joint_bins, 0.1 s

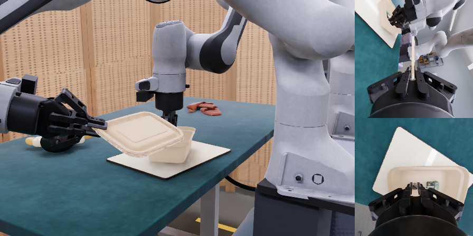R joints 27 40 31 -109 -31 140 7, 341 275 36, 0 0 -100, 42 -91 0, 16. L joints 40 54 9 -71 -2 50 66, 298 575 160, -68 -69 -25, -35 1 94, 8. Camera -232 1062 340, 56 -80 -22, -82 -57 0

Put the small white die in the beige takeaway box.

128 128 128 128 128 128 128 97 128 128 128 128 128 128 128 0
